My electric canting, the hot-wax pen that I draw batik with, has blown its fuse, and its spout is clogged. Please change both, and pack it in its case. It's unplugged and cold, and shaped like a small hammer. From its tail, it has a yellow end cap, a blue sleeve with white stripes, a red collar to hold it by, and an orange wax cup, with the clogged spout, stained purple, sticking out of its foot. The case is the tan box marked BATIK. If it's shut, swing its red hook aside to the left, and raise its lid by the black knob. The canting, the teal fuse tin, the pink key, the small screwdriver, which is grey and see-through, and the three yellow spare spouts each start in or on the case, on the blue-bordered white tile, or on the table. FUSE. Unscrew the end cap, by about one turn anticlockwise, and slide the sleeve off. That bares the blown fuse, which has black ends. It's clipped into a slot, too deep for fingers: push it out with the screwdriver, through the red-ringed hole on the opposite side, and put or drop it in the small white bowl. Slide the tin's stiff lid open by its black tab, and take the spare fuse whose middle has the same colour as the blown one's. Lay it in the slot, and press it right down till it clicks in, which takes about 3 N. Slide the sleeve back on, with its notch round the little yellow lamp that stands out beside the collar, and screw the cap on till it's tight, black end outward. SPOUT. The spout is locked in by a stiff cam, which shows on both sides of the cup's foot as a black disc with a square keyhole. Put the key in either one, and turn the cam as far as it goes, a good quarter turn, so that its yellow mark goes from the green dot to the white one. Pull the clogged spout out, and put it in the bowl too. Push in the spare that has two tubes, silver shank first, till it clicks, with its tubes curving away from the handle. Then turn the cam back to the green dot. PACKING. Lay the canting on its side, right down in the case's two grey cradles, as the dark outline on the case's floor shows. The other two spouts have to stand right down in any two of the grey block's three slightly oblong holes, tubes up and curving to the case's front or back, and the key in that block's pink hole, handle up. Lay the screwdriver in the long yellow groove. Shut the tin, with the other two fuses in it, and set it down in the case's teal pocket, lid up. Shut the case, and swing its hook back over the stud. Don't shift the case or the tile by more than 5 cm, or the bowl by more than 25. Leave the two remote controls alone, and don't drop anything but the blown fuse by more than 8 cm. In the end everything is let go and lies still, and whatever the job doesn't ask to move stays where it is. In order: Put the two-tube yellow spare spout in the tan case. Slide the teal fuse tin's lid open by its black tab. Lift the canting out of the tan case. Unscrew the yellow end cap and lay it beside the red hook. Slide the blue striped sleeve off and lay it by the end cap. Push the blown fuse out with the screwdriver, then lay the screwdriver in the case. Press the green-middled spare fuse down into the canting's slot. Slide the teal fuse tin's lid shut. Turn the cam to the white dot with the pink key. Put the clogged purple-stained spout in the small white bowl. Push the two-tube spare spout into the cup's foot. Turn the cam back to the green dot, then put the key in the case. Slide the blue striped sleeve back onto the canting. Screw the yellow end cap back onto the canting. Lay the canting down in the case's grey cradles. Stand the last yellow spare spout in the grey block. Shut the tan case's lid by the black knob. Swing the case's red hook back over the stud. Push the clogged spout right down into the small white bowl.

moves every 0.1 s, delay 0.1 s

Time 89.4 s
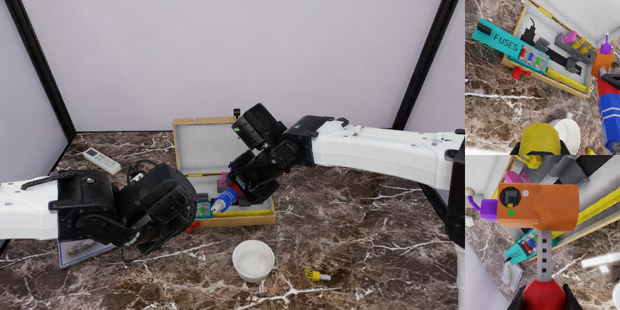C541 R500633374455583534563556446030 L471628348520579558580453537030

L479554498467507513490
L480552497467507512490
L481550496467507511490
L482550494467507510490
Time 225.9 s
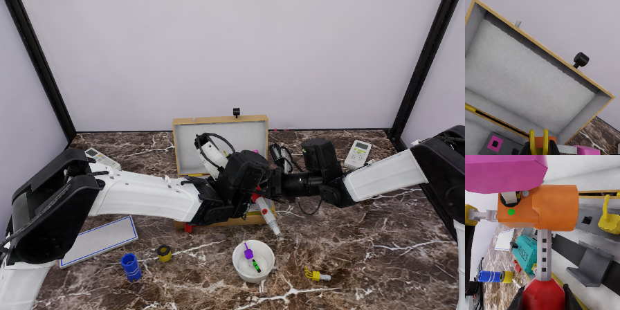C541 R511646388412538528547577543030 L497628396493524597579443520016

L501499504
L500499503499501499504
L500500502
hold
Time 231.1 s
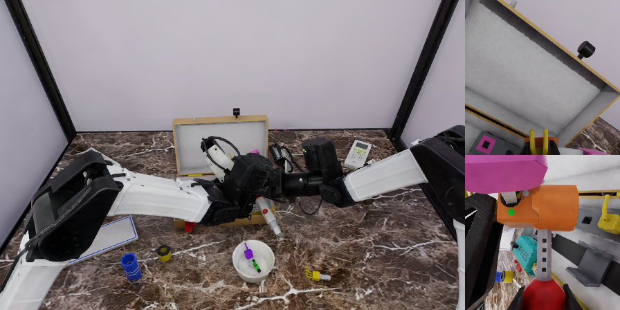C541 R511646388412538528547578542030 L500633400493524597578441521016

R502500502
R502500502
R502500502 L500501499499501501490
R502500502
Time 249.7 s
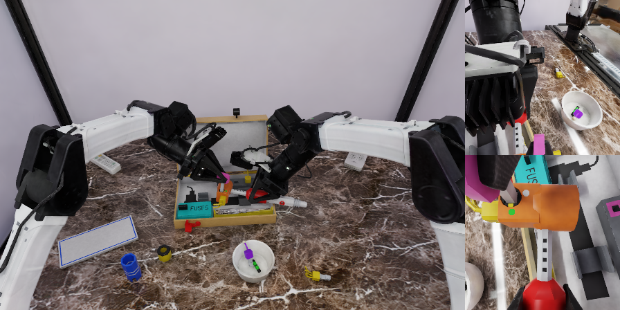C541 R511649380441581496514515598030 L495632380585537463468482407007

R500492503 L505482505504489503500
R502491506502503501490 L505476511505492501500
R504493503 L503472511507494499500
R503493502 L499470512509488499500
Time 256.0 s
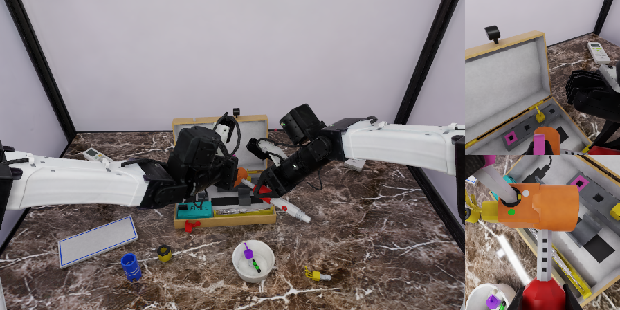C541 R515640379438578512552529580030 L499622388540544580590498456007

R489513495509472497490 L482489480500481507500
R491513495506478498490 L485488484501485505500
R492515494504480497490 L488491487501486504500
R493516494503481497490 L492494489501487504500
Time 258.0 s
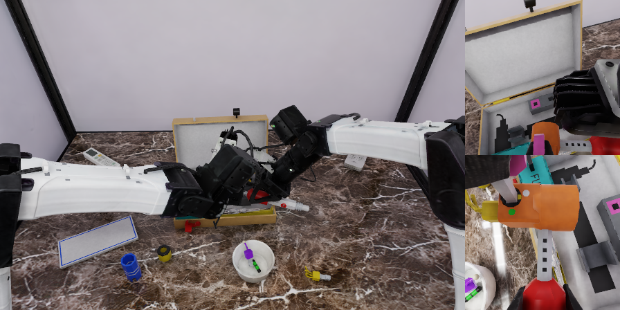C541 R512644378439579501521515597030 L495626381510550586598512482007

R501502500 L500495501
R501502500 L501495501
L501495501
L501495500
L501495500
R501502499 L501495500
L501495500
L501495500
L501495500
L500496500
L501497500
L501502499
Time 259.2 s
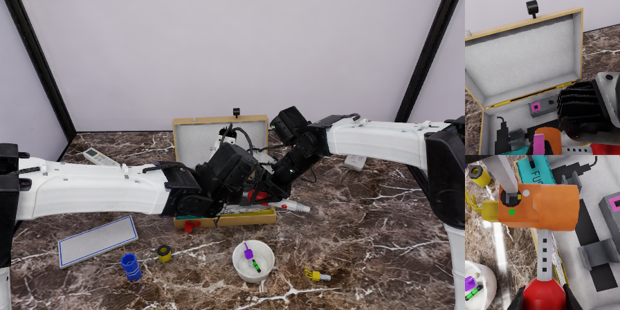C541 R513645377439579500521516596030 L495623381510548587598510484007

R499498502 L501506498
R499498502 L501507498
R499498502 L501506498
R499498502 L501509498496502503500
R499498502 L502511497494502503500
R499498502 L503513496492503504500
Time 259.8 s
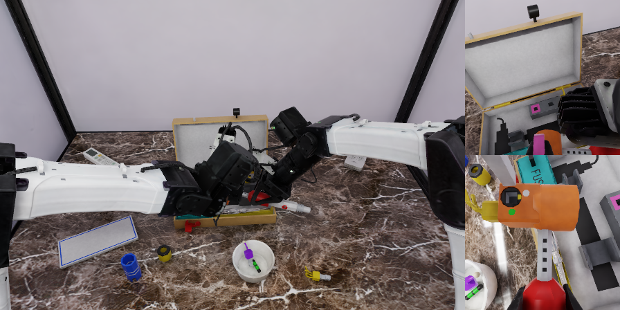C541 R513645377439579500521516596030 L495623381510548587598510483007

R499498502 L504514496491503504500
R499498502 L502516496492502504500
R499498502 L501519497493501504500
R499498502 L500521497494501504500
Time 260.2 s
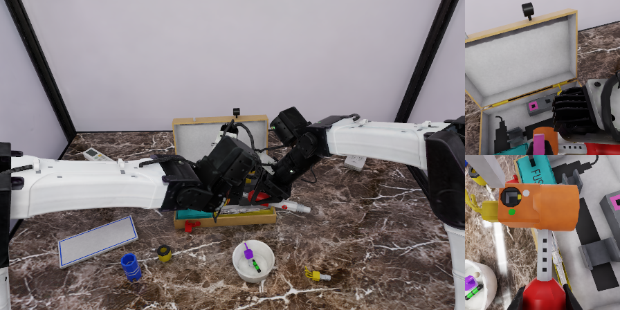C541 R513645377439579500521516596030 L496622380511552585598510481007

R499498502 L500521498495500503500
R499498501 L501519499495500502500
L501519499496500502500
L501519499496500503500
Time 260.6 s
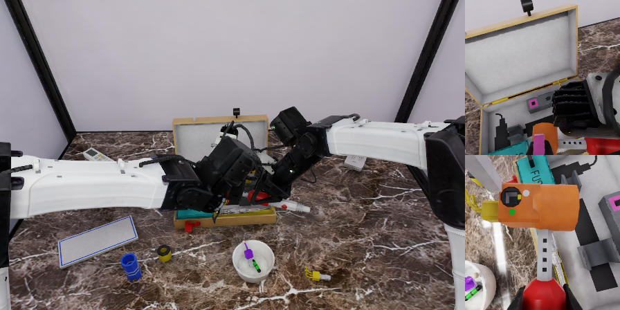C541 R512645378439579500521516596030 L495623380511553584598510481007

L501518500496500503500
L500517500496500503500
L500512500497500502500
R499498500 L499505500
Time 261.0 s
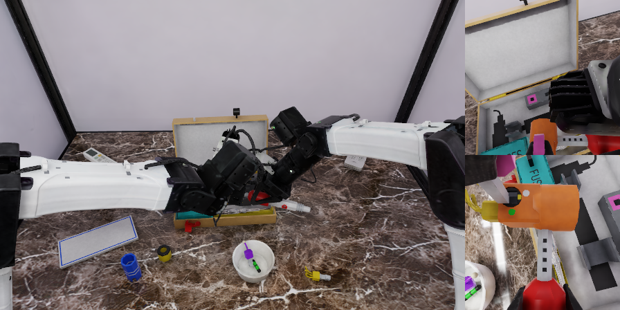C541 R513645378440580501521515596030 L496626380510555583597511480007

R498498500 L499504500
R499498500 L499504500
R499498500 L499504500
R499498500 L499504500
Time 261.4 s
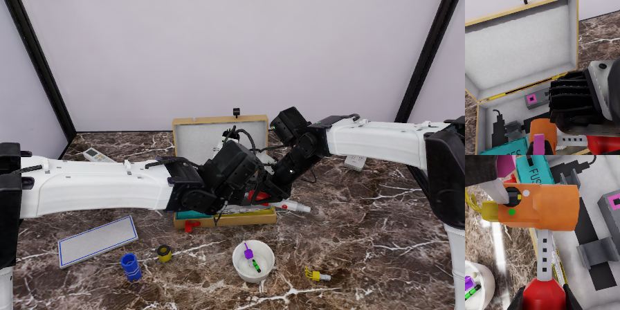C541 R513645378440580501521515596030 L496626380510555583597511480007

R499498500 L499504500
R499498500 L499504499
R499498500 L499504499
R499498500 L499504499
R499498500 L499504499
R499498500 L499504499
R499498500 L499504499
R499498500 L499503499
R499498500 L499503499
R499498500 L499504499
R499498500 L499503499
R499498500 L499503499
R499498500 L499503499
R499498500 L499503499
R499498500 L499503501501501500500
R499498500 L498502503502501499500
R499498500 L498503503
R498498501 L498502502
R498496502 L497500501
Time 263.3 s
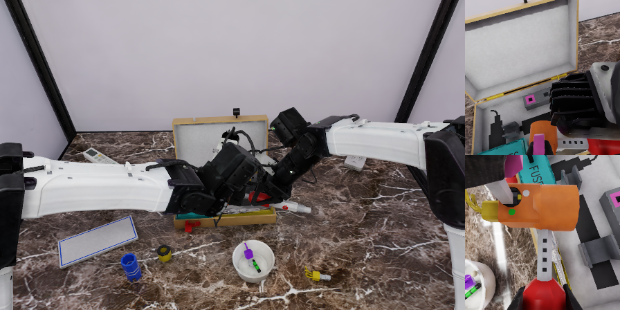C541 R513645377440580499521516596030 L495629380511555583598510481007

R499498502 L500495501
R499498502 L500494501
R499498502 L500494501
R499498502 L500494501
R499498502 L500494501
R499498502 L500494500
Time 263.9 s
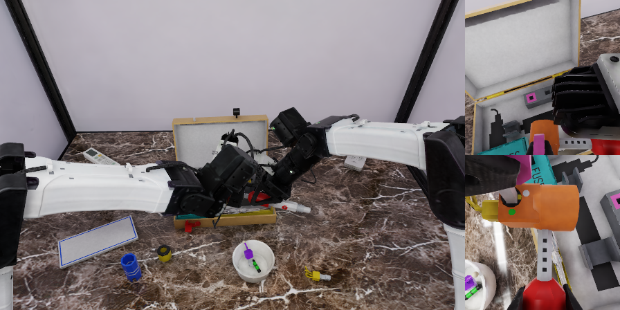C541 R513645377440580500521516596030 L495629380511555583597510480007

R499497502 L500494500
R499497501 L500494500
R499497501 L499494500
R499497501 L501494498
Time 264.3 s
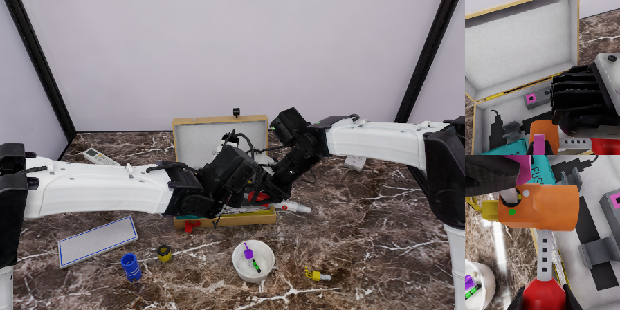C541 R513645378440580500521516596030 L496629380511555583597511480007

R499497501 L502495496501501500500
R499498501 L502496496
R499498501 L501498496
R499498501 L501498497
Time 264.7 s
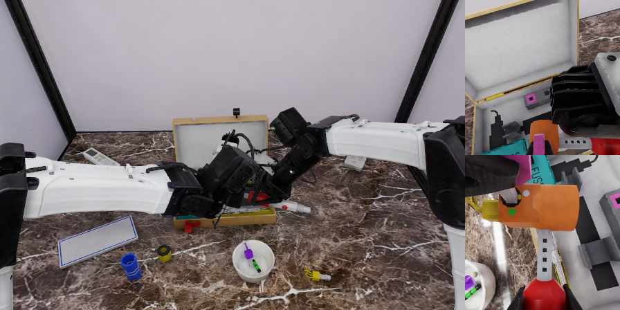C541 R513645378440580500521516596030 L496629380512554583597511479007

R499498501 L501498497
R499498501 L501498497
R499498501 L501498496
R499498501 L501498496
L501498497
L500499498
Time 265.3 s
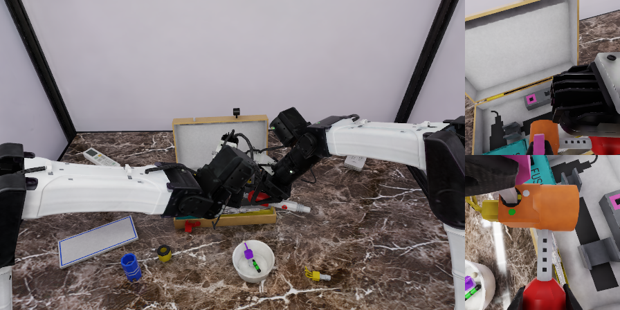C541 R513645378440580500521516596030 L495629380512554584597511479007

hold
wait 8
L500501500498507499500
L499501501497513498500
L500500502497519497500
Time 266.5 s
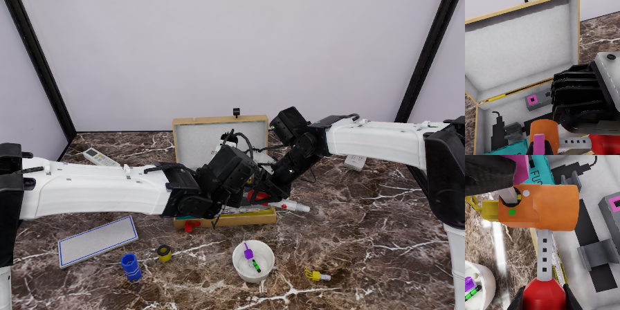C541 R512645377439579500520516597030 L495628379514553583597511477007

R502501501 L504501502496523496500
R503501503 L507501505497525495500
R504501503 L508501505497526496500
R503501503 L508501504497527496500
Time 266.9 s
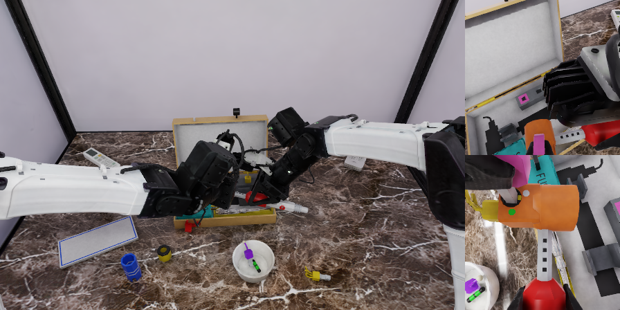C541 R511645377439579499519516597030 L494628379532556577590506458007

R503501502 L508501504497527496500
R503501502 L507501502497527495500
R502501501 L507501501497527495500
R502501501 L506500501498527495500
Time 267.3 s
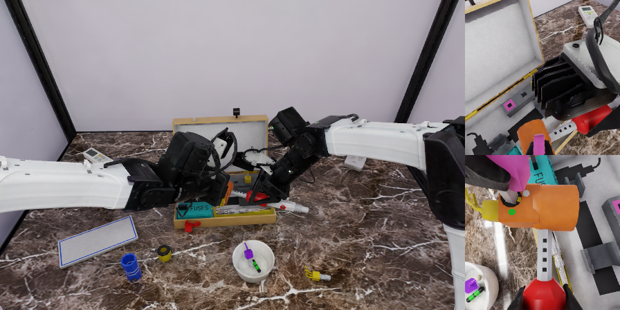C541 R511645377439579499520516597030 L495628380550557565579501438007

R501501500 L506501500498527495500
L506501499498528495500
L505500498498528495500
L505500497497528495500
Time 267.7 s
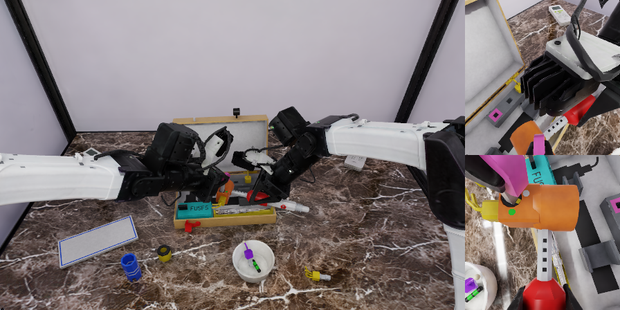C541 R512644378439579500521516597030 L495628380565557550562496422007

R501502498 L505501497497528495500
R502502498 L506502497497528495500
R502502498 L507502497496529495500
R502502498 L506502497496529495500
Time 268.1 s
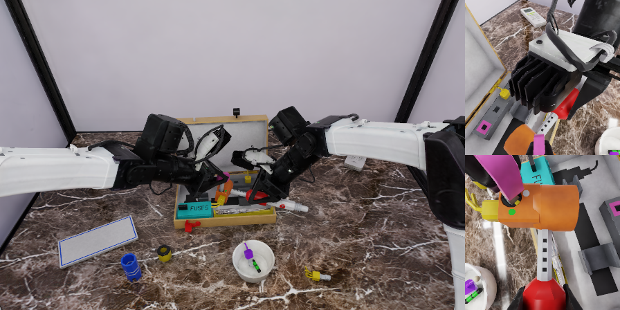C541 R511644378438579500520515597030 L495628380577555532543492410007

R502502498 L506502496496529494500
R501502497 L505501495496529494500
R501501497 L504500495496528493500
R501501497 L504500495496528493500
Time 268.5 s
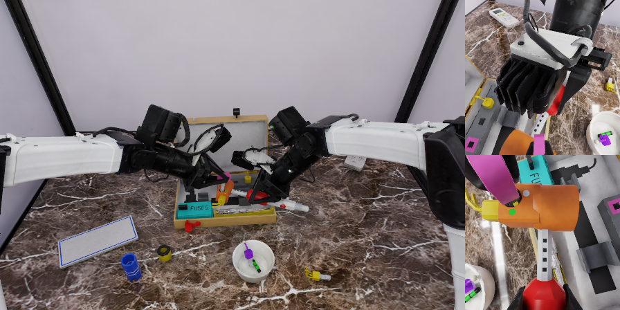C541 R512645378439579501521515597030 L496628380583554511521488403007

R500501497 L503500494496528493500
R500501497 L503499495497528493500
R499500497 L502499494497528492500
R499500497 L501499494496528492500
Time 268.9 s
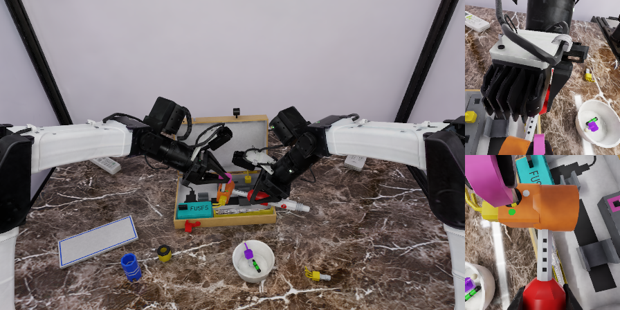C541 R512645378440580501521515596030 L497628380585552489498484401007

R499500498 L499499494496528491500
L498499494496527491500
R499500498 L496499493495526491500
R498500497 L495499493496519492500
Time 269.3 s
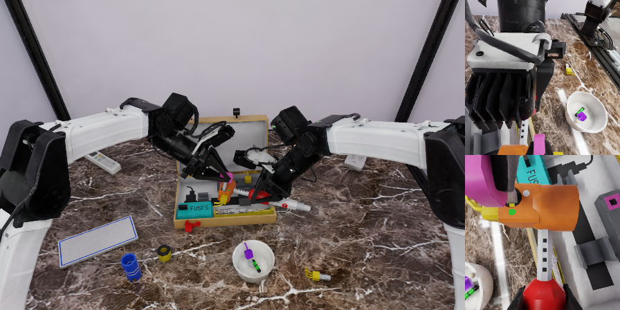C541 R513645379440580501522515596030 L498628380581549467473480406007

R498500497 L495499493497512493500
R497500497 L495499494498506494500
R497499498 L496498498498503495500
R499499501 L498498501498502496500
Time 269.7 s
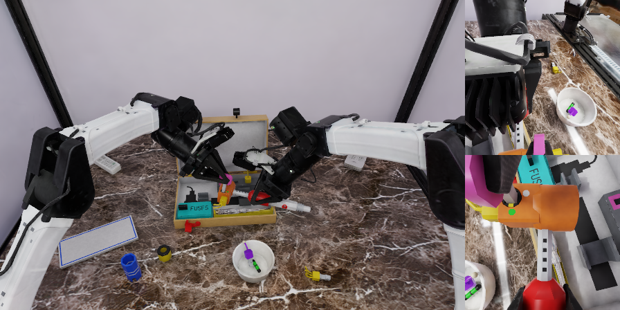C541 R512645378440580500521516596030 L497628379579546459464481409007

L499498502498501496500
R501500502 L500499502498501496500
R501500502 L500500502498500497500
R501500502 L501500502
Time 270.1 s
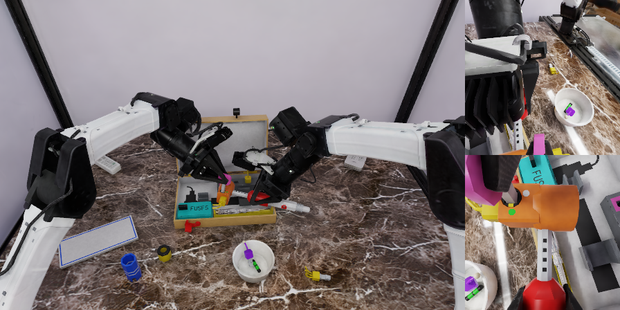C541 R512645377439579500521516596030 L496628379579544457462481410007

R501500502 L501500502
R501500502 L501500502
L501500502
L501499502
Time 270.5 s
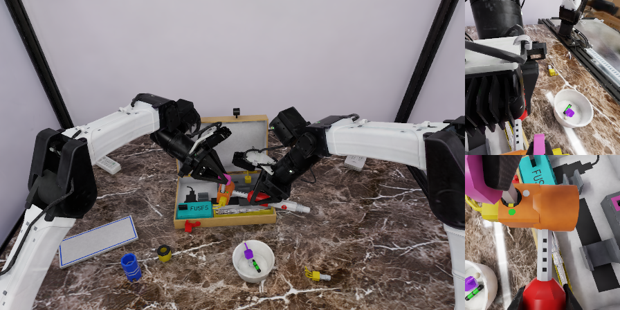C541 R512645377439580500521517596030 L496628379580543457462480410007

L501499502
L501499502
L501499502
hold
hold
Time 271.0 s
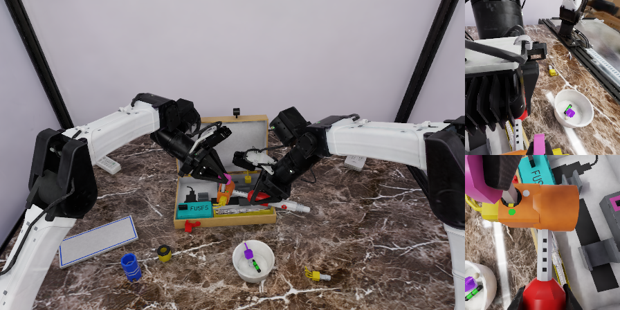C541 R512645378439579500521516596030 L497628379580543457462481410007

hold
hold
L501500500501496500500
L501500499502492501500
L501499499503487502500
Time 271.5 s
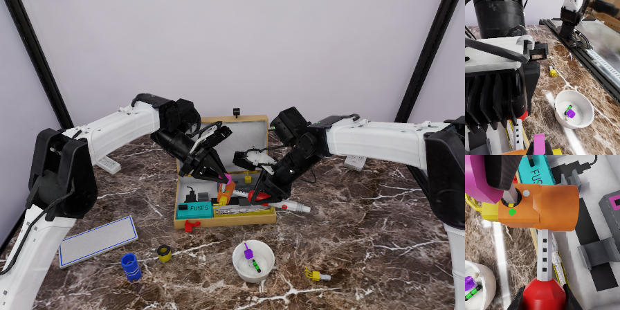C541 R513646377440580500522516596030 L497629379581540458464479409007

R497496502 L500494502506485504500
R497495503 L500492505506488504500
R498495504 L502492506506492504500
R500497503 L503491505506495503500
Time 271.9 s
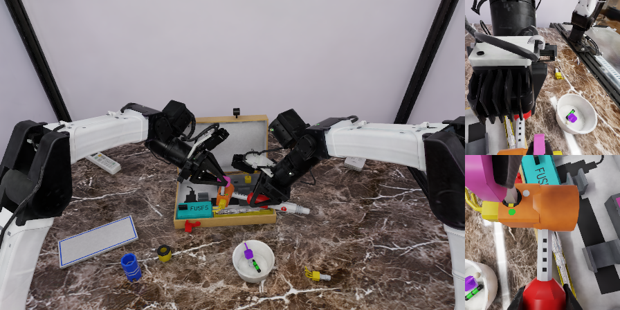C541 R512646377439579499519515597030 L496629378584542466474476406007

R500497502 L502489504507497502500
R499498501 L502487503508498502500
R499498501 L502484502509499502500
R499498501 L502482502509499501500
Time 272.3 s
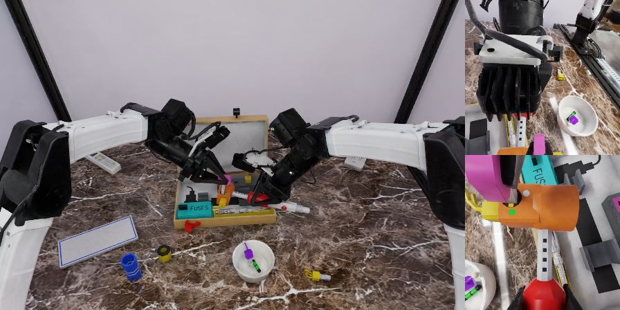C541 R512645377439580500520515597030 L496629379585542467477474406007

L503480502509500501500
L502482501508500501500
L502483500508500501500
R501504498 L503485499508501500500
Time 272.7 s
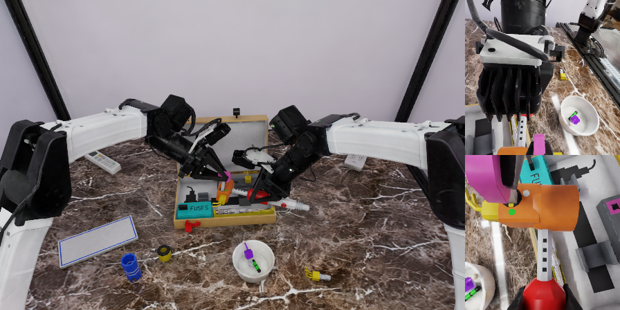C541 R512644378439579501521514597030 L496627380584544469478476406007

R501505497 L503486498507501499500
R501505497 L503486498507501499500
R501505497 L503486498507501499500
R501505498 L503487498507501499500
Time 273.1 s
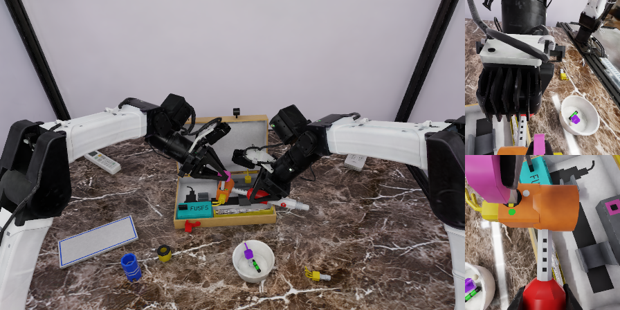C541 R512644378439579501521515597030 L496627380584544469478476405007

R502505498 L503487498507501499500
R502505498 L503487498506501499500
R502505497 L502489498504501498500
R502505497 L502492499503501498500
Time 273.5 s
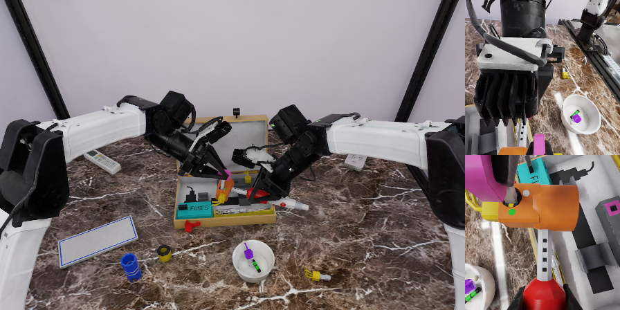C541 R512643378438579501521515597030 L497625380584547471479479405007

R502505497 L502496499
R503506495498500497490 L499500503
R504507494497500497490 L496503506
R504506495497500497490 L496503506
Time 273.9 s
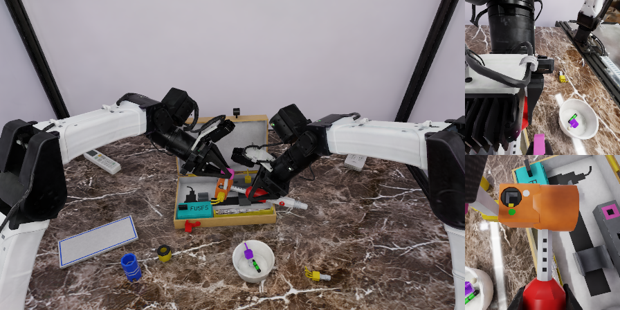C541 R511643379438578502521514597030 L498623378583546470476481405007

R505506495497500497490 L497503504
R504505496498500497490 L497503504
R503505497 L497503503
R502504498 L497504503
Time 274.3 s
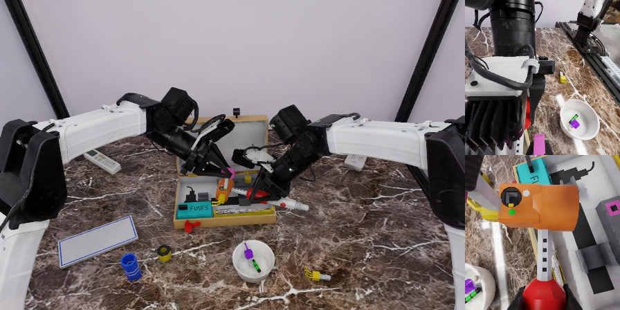C541 R512644378439579501521515597030 L498623378584546471476482405007

R502503500 L498504502
R501503500 L499504501
R501502501 L500504500
R500502501 L500504500
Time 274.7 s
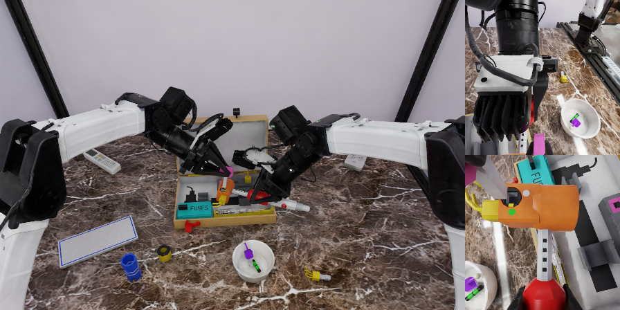C541 R512644378439579500521516596030 L498623379584546471477482404007

R500502501 L500504500
L500504500
L500503500
L500504500
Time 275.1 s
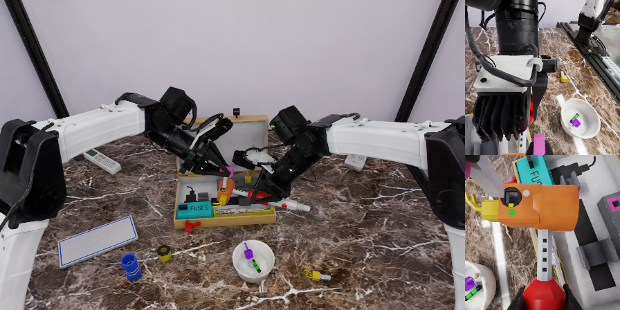C541 R512644378440580501521515596030 L498623379584546471477482404007

L500503500
R503499502497506501490 L497504505500493500500
R507497503494512502490 L493504510501485500500
R508495504492517503490 L490504515502478501500
R507488506493520504490 L489491522506473501500
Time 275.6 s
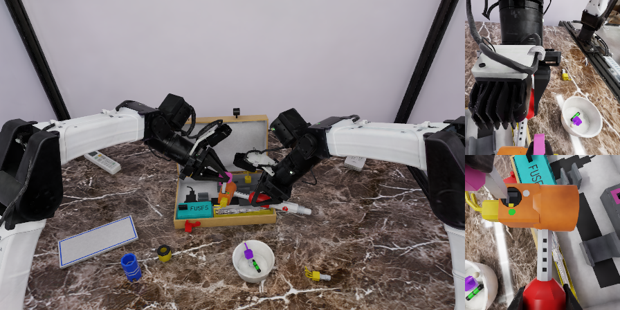C541 R514648376442581498527521594030 L496629378585546474484477404007

R505478510495522506490 L493481529510470500500
R505473512497523507490 L495481531510469500500
R506473513497524507490 L494486533509468500500
R507477512496524507490 L493490534508467500500
